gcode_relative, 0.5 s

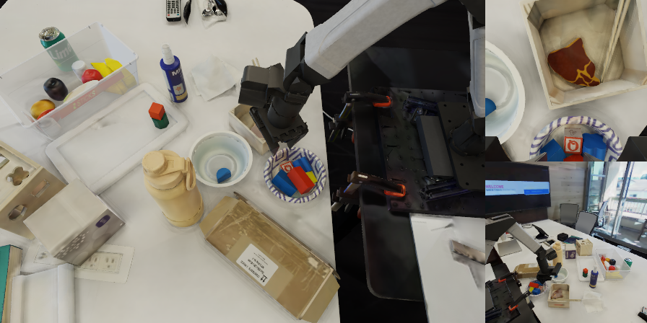R 354 -15 97, 11 -16 -98, -85 -53 -1, 41. Camera 424 341 723, 3 -45 -89, -100 -7 0

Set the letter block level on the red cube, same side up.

G91 G1 X-15.4 Y6.0 Z-1.6 A1.3 B2.1 C-2.0 S41.7
